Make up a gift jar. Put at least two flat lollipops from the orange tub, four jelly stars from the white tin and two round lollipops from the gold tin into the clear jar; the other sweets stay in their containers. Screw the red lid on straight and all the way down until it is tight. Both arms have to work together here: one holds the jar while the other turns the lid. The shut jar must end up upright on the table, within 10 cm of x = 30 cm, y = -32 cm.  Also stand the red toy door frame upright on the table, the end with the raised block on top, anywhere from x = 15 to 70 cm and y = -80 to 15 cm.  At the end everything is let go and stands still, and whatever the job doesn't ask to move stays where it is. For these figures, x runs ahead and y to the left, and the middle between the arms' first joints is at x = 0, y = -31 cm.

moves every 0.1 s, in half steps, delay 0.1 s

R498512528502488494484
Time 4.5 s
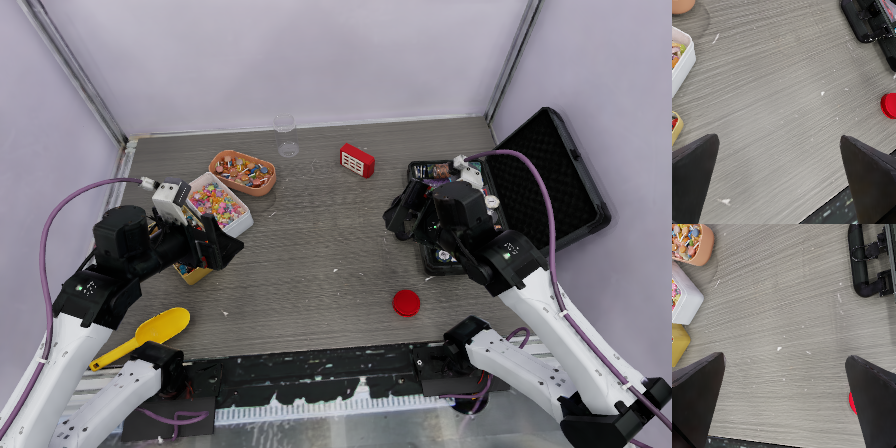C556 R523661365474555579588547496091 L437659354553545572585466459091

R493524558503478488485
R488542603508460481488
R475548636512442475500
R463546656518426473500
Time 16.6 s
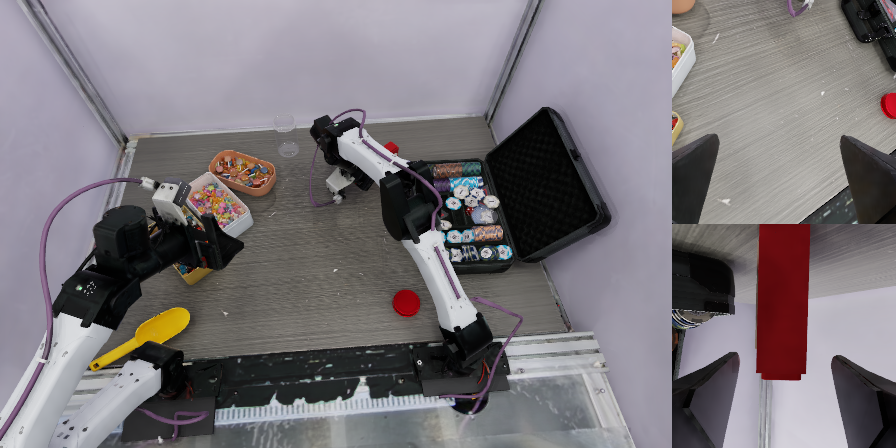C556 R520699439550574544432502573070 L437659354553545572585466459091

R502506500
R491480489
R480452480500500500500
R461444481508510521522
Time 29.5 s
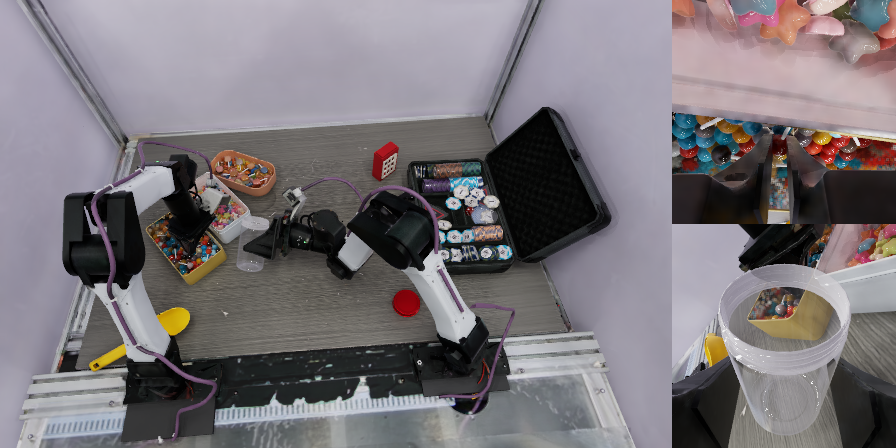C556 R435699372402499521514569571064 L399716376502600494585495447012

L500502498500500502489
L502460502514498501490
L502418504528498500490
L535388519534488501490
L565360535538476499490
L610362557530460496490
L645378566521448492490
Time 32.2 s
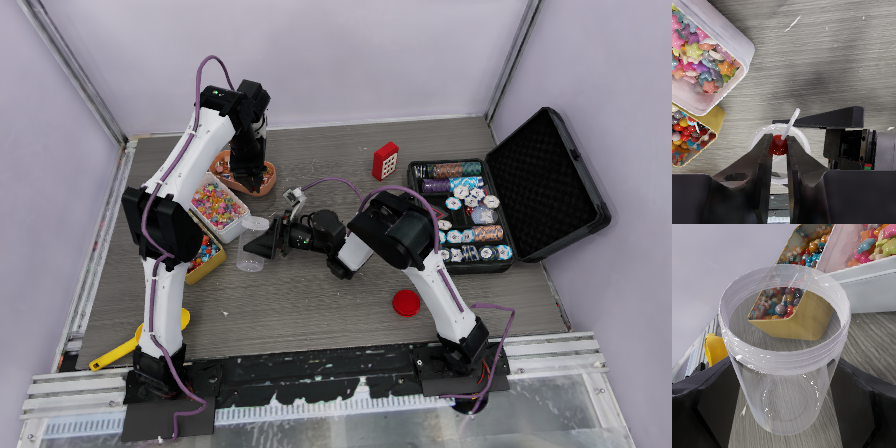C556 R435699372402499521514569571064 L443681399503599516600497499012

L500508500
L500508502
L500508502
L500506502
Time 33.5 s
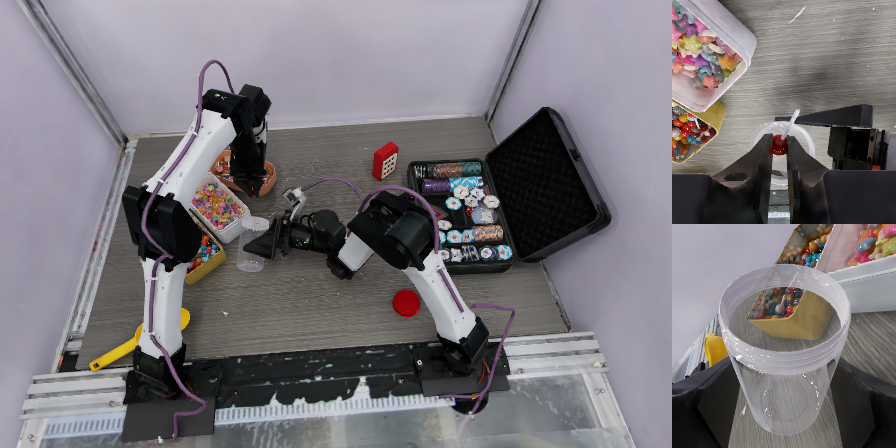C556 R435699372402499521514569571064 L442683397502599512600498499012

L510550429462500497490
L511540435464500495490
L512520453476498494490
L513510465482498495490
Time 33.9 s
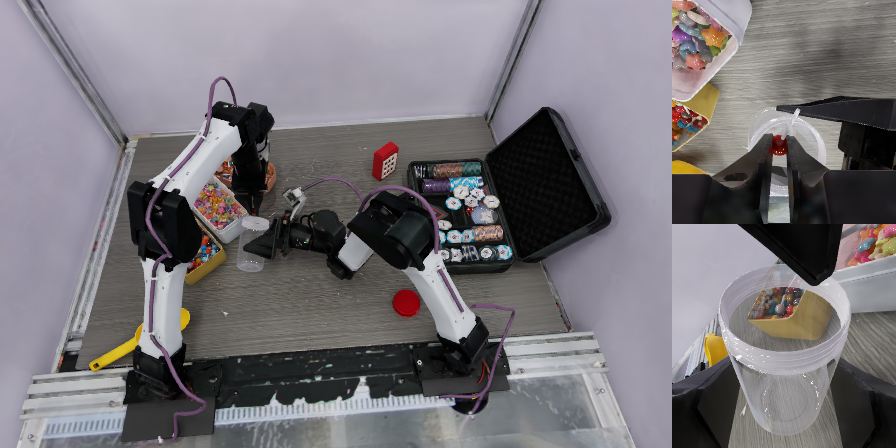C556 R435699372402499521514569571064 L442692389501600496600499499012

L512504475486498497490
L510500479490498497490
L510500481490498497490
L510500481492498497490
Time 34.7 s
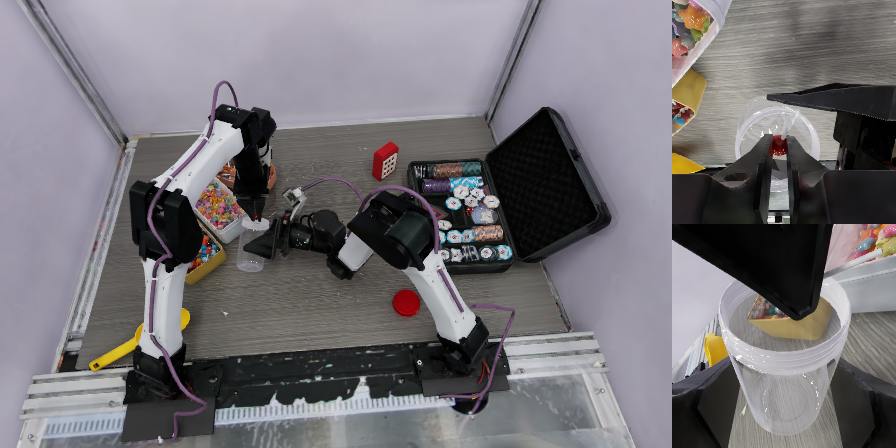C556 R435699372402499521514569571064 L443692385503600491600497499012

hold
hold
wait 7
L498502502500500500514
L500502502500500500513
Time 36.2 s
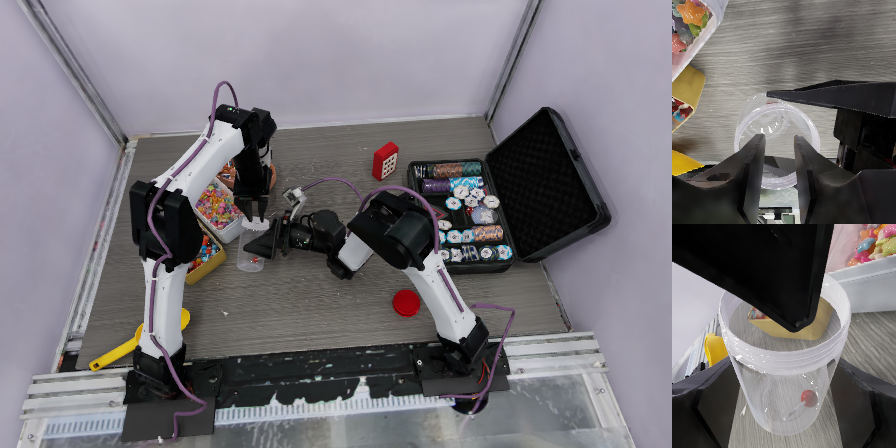C556 R435699372402499521514569571064 L443692385503599490600497500024

hold
L502480524514500499500
L504456546530500500500
L492424572550506498500
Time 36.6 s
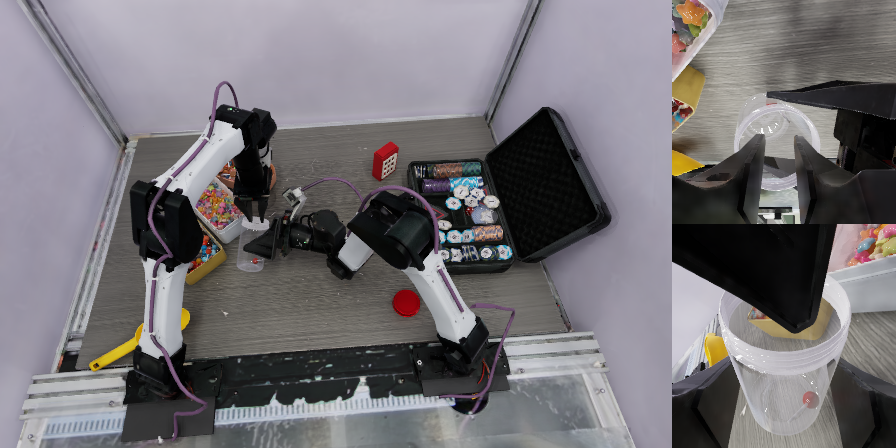C556 R435699372402499521514569571064 L443692385503599491600497500024

L480396593566514499500
L434412569560536503500
L392424545552558506500
L352462518533574511500
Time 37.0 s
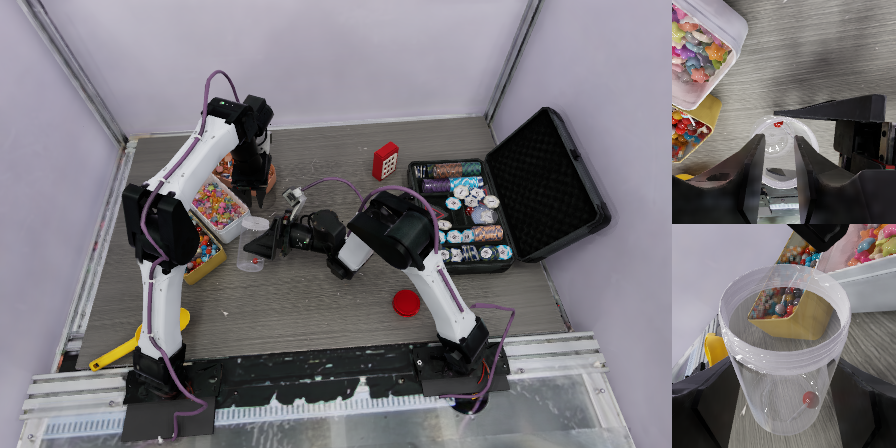C556 R435699372402499521514569571064 L443688393503600506600497494024

L335496509521584516500
L339526509510594519500
L347540504504600520500
L353542502505604518500
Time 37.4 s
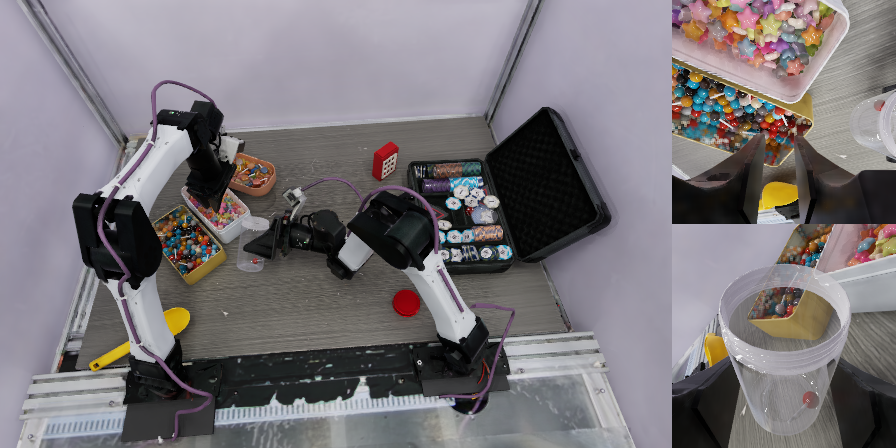C556 R435699372402499521514569571064 L415689390501600509592503460024

L357538502507604515500
L375530508509596511500
L391526513511588509500
L422514520513572507500
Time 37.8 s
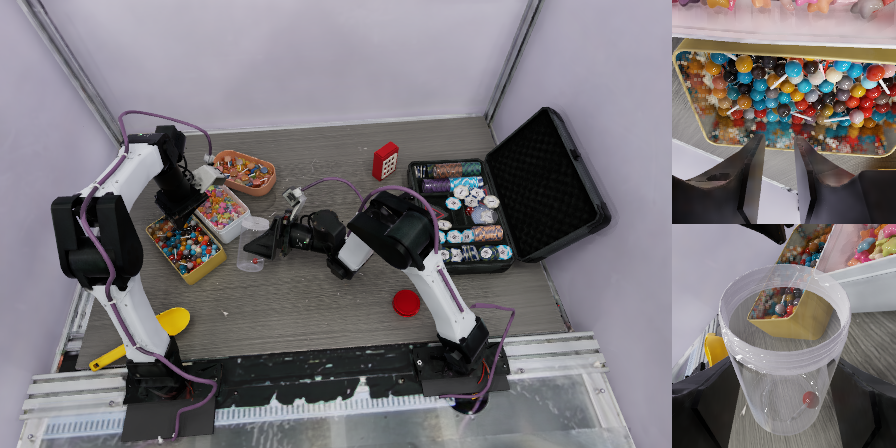C556 R435699372402499521514569571064 L393701384498600501568502427024

L446504520514560505500
L472486524516542503500
L488478525516528501500
L496472522516516499500
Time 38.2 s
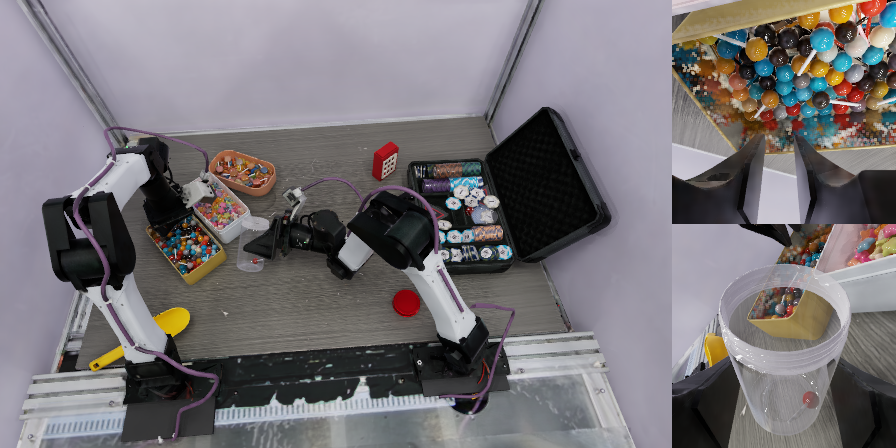C556 R435699372402499521514569571064 L384706384496600501549503413024

L499472516514510499500
L501472512514508499500
L499472512512506499500
L499476510510504499500
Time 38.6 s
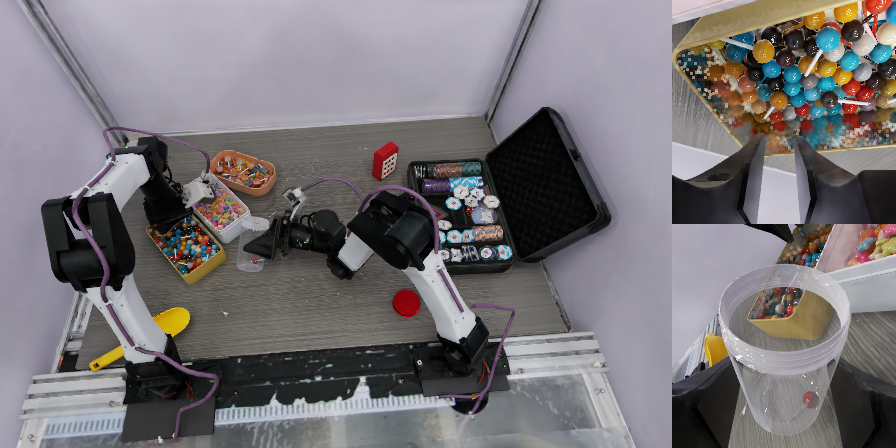C556 R435699372402499521514569571064 L384705385496600503545504411024

L499484508508502499500
L500496506
hold
hold
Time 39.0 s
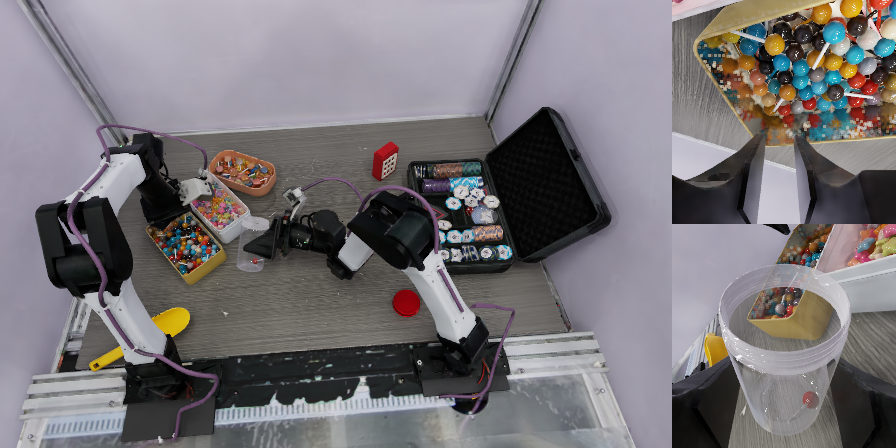C556 R435699372402499521514569571064 L384702387497600508543509410024

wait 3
L496530498490498499500
L494558498480498498500
L492578497476500496500
L494590500472500496500
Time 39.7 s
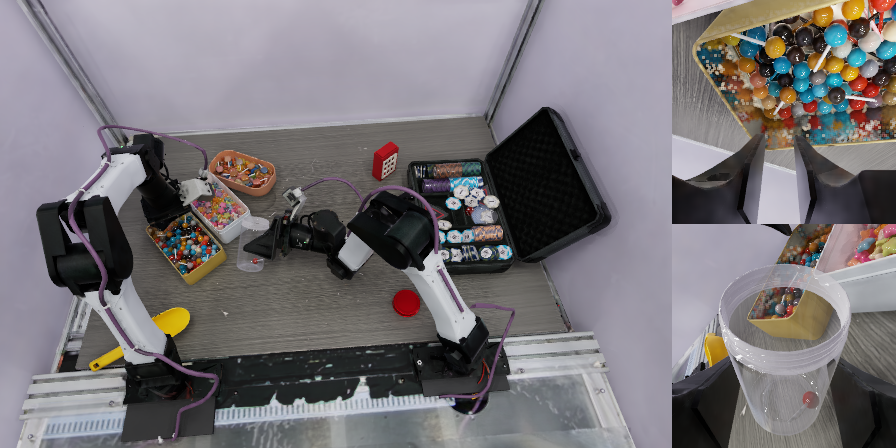C556 R435699372402499521514569571064 L383705386497600506543506410024

L496570502478500498500
L497548510488500499500
L499526512494500500500
L499514510
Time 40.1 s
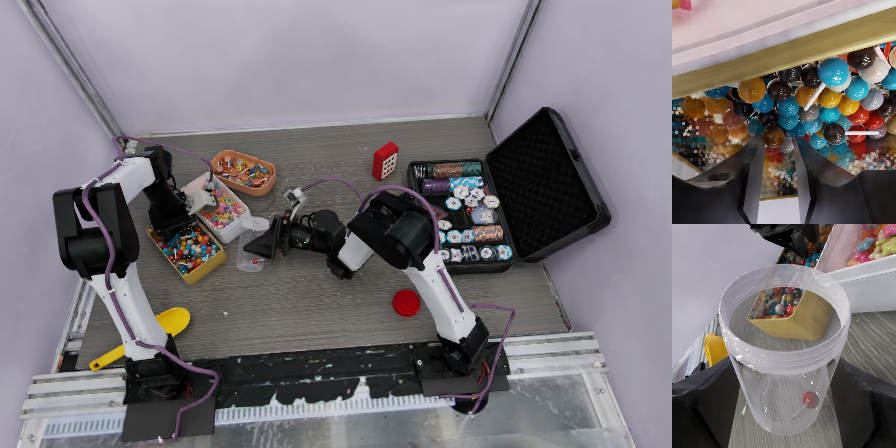C556 R435699372402499521514569571064 L383715385499600495544496410024

L499510510
L499510508
L499510508
L499510508
L500510504
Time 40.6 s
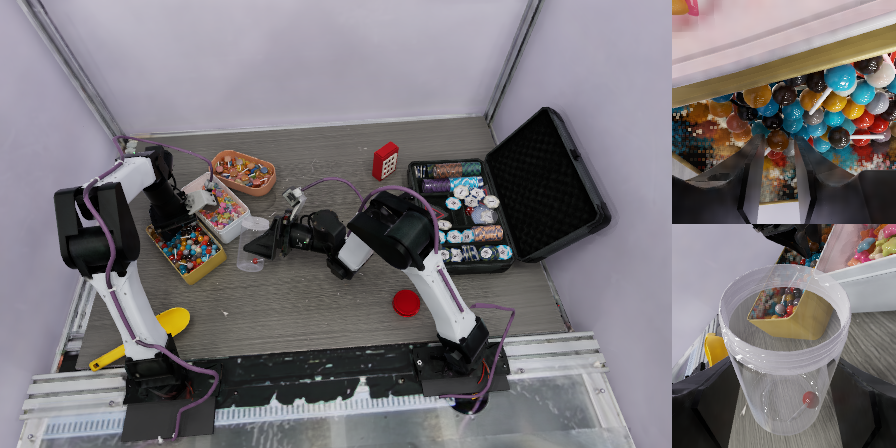C556 R435699372402499521514569571064 L383716386499600495544496410024

L500508500
L500508498
L500508498
L500506498
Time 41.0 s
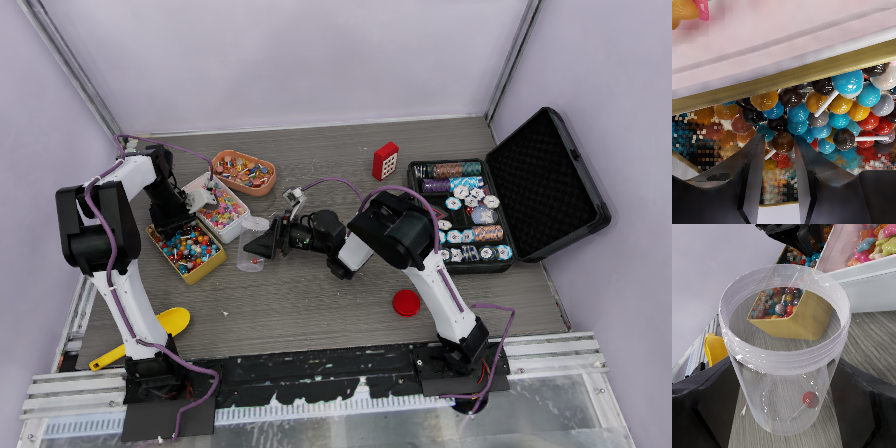C556 R435699372402499521514569571064 L383716387499600494544495410024

L500506498
L500506498
L500506498
L500506498
L500506498
L500506498
L500506498498500500476
L500504498498500500476
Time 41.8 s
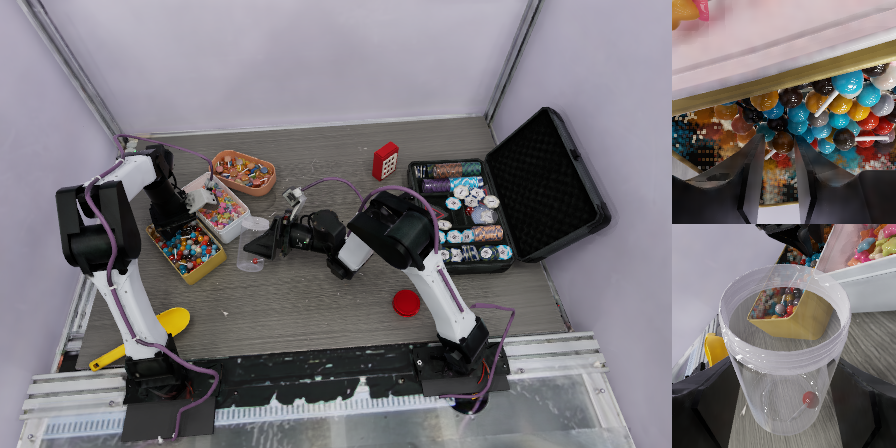C556 R435699372402499521514569571064 L383716387499600494544495410020

L500504498498500500485
L500504498500502500489
L500504498500502500489
L500504498500500500489
L500504498
L500504498
L500504498
L500504498
L500504498
L500504498
L500504498
L500504498
L500504498
L500456502514500503490
L500408506528500504490
L514384505536492505490
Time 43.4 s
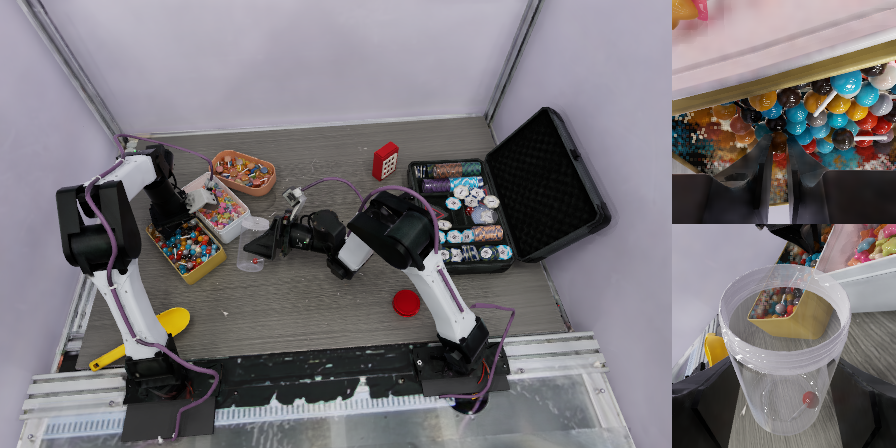C556 R435699372402499521514569571064 L383716386499600494544495410012

L526362506540484505490
L563368513534458501490
L597392514524434496490
L621418512515414489490
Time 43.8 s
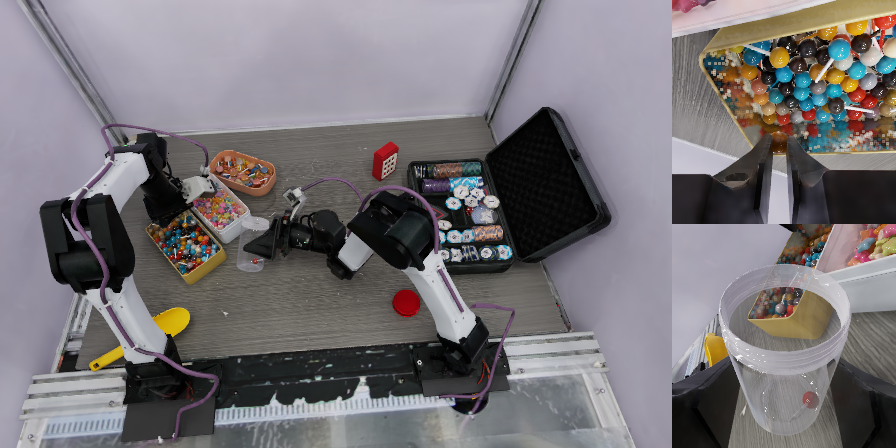C556 R435699372402499521514569571064 L387703389497600509550509414012

L628426510511402487490
L622438504507392487490
L620444500503388486490
L621444498503386486490
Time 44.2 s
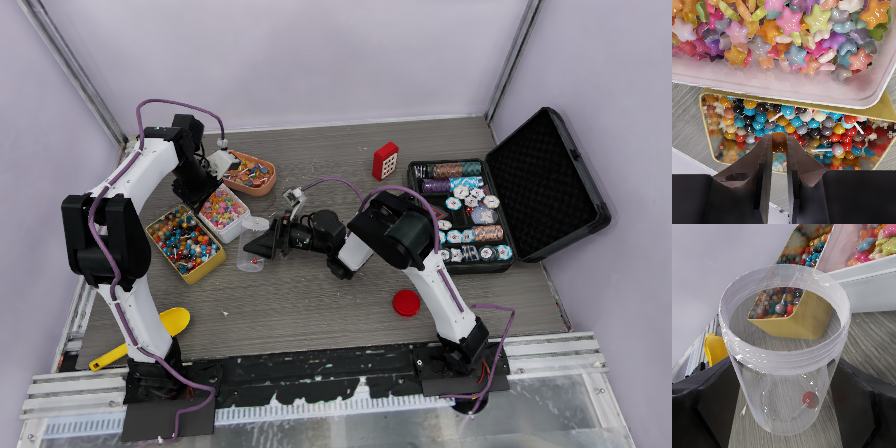C556 R435699372402499521514569571064 L408696394500599513578509438012

L620440500505386486490
L618436500505386486490
L616436499505386486490
L603440496505396488490
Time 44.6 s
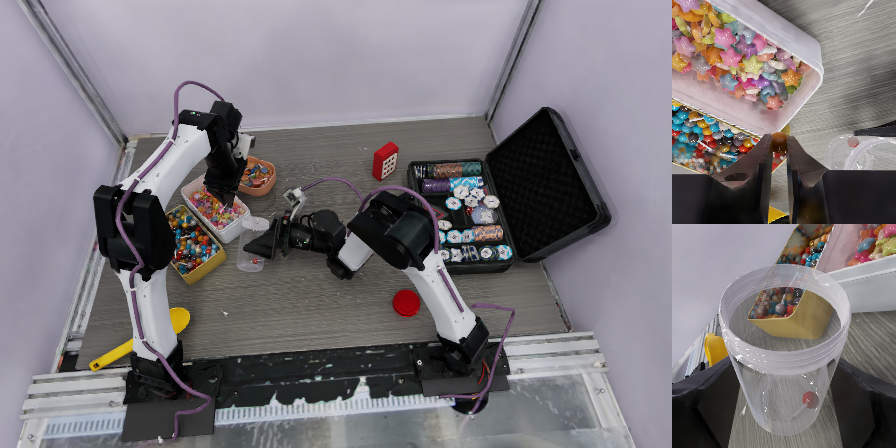C556 R435699372402499521514569571064 L428691397500599514598503480012

L589446491505406490490
L561450487502424494490
L541454489502438498490
L514468471494456498490
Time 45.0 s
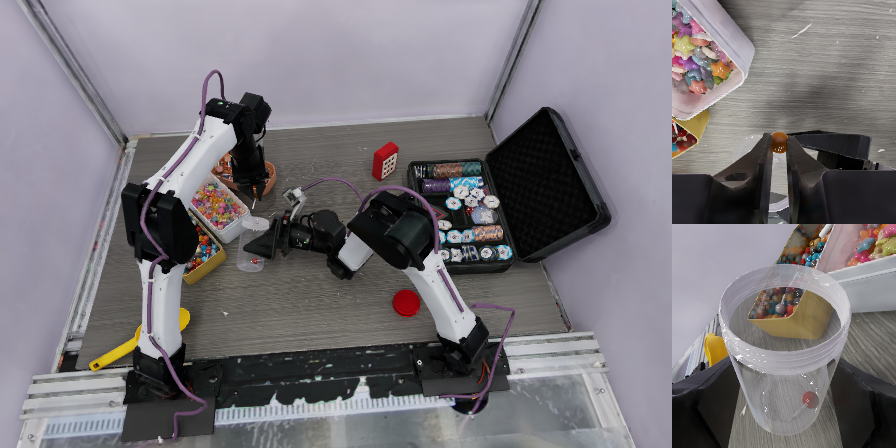C556 R435699372402499521514569571064 L443688399501599514598497518012

L496482452484470497490
L485500433474482494490
L484510422467488489490
L488502429471490488490
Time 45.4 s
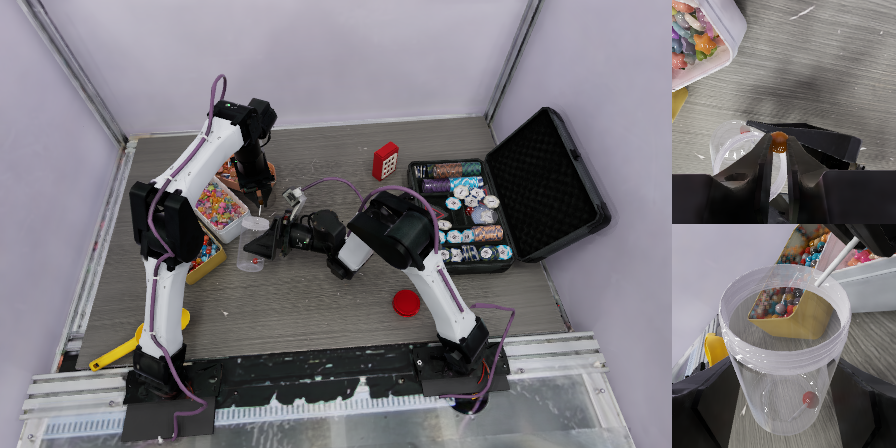C556 R435699372402499521514569571064 L444693394500600504596499529012

L489490441477492488490
R500492504 L492472455487494491490
R497486508505504506490 L493464465495496494490
R499480514505504506490 L494456469
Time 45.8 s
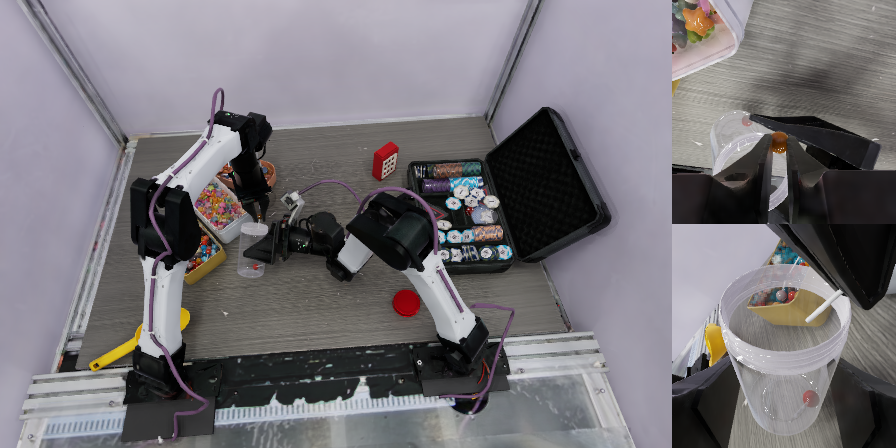C556 R435701369402503518514571569064 L443698389504600493595498532012

R499480514507504507490 L494456469
R499480514505504506490 L494456469
R499480512505504506490 L494456469
R499482512505504506490 L494460471
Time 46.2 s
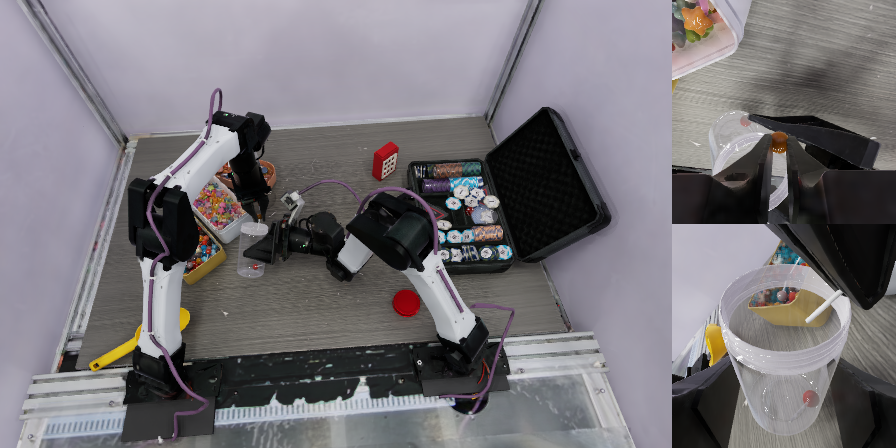C556 R435700369402502518514570570064 L443697388506600493594496533012

R499490510 L494470479
L495484492
R497514492497496494490 L498492502
R495520486495496492490 L501496508
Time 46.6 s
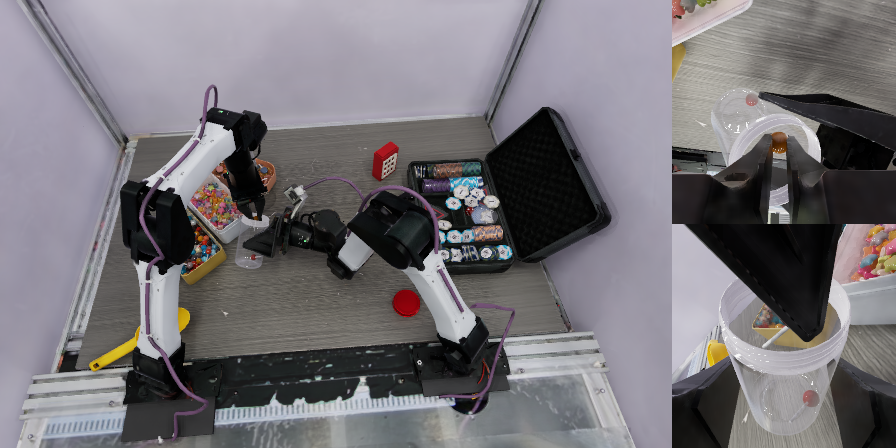C556 R435696373403495522513568572064 L442693384506599490594497533012

R497520486495496492490 L501498508
R497520488495496492490 L499498508
R501516492495496494490 L499498508
R498512494496496496490 L501498508
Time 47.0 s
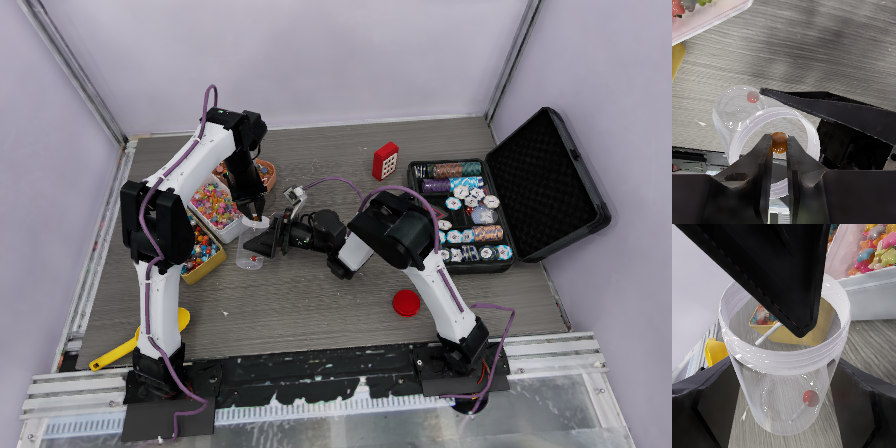C556 R435698373402498522514569571064 L442693384506599490594497533012

R498506494 L502498506
R500500496 L502500506
R498498496 L502500506
R498498496 L502500506
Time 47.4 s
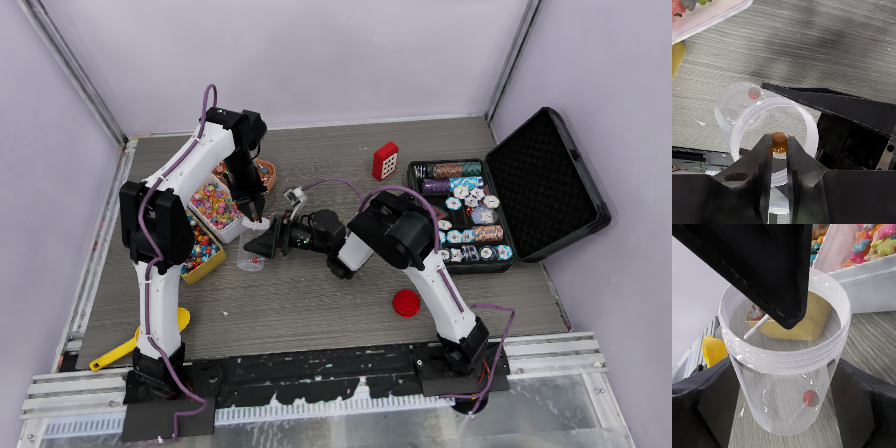C556 R435699373402500522515570570064 L443693384506599490594497533012

L502500504
hold
hold
hold
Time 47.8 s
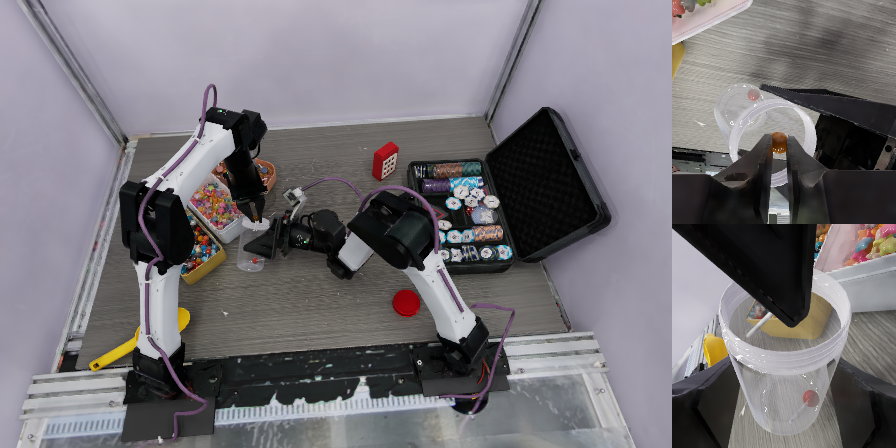C556 R435699372402500521515570570064 L443693384507599491594497533012

hold
hold
L500500502500500500516
L500500502500500500516
L500500502500500500514
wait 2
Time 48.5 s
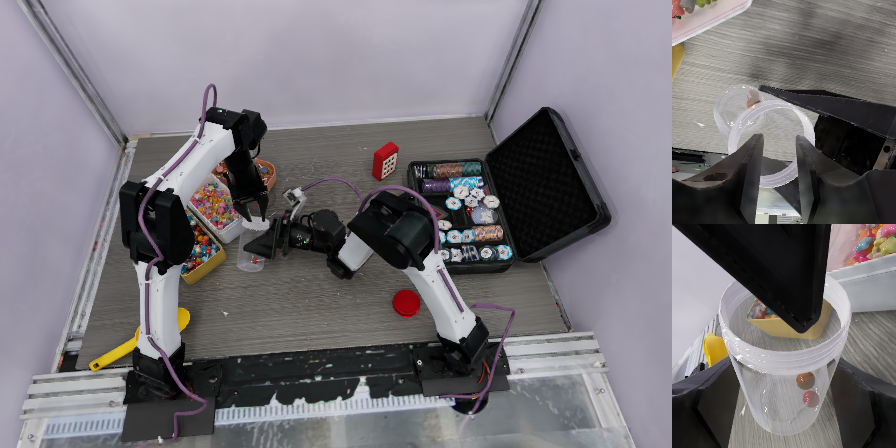C556 R435699372402500521515569570064 L443693384507599491594497533027

hold
hold
L502484520511500507500
L507466543525500512500
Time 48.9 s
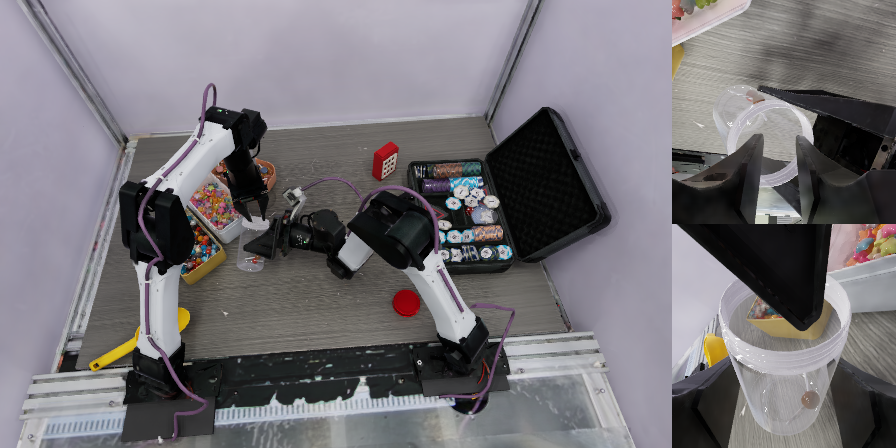C556 R435699372402500521515569570064 L443692385507599492594496533027

L498446572545500518500
L489442583552500522500
L444476572544500522500
L402496568539498515500
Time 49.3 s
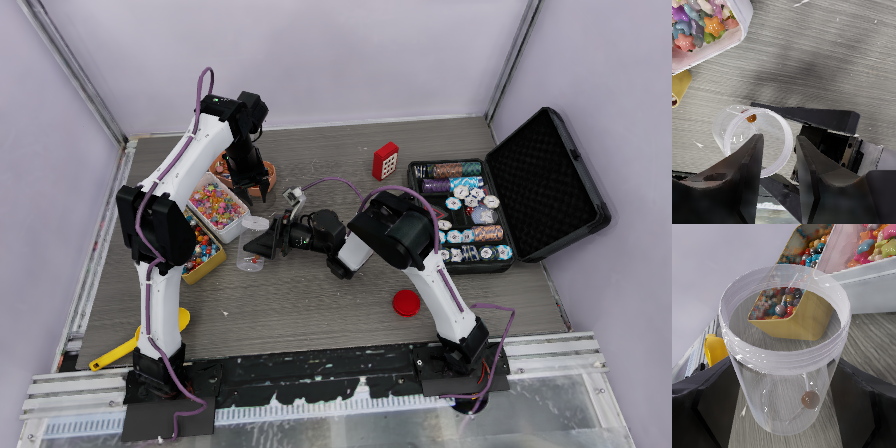C556 R435698372402499521514569571064 L443684395502599511594495532027

L369538556527500508500
L349566552518502505500
L370580548514506505500
L400584542510512503500
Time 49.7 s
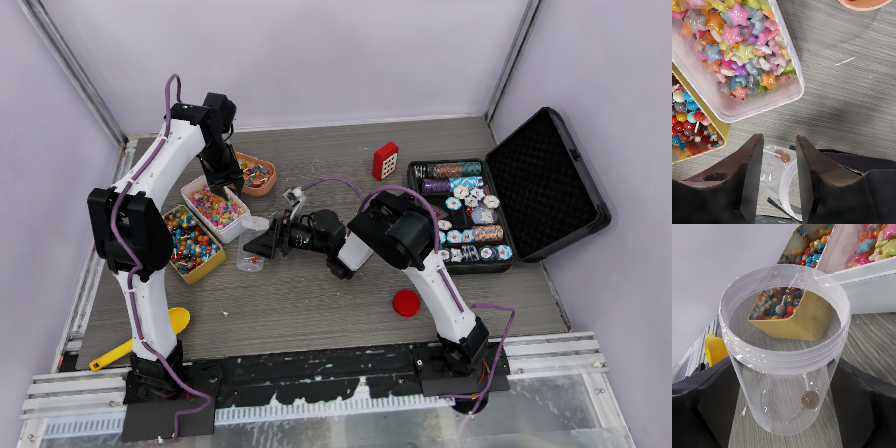C556 R435698372402499521514569571064 L424689400497598521593495537027

L441566533510516501500
L466548527510516499500
L484532521508514499500
L493522513506512498500
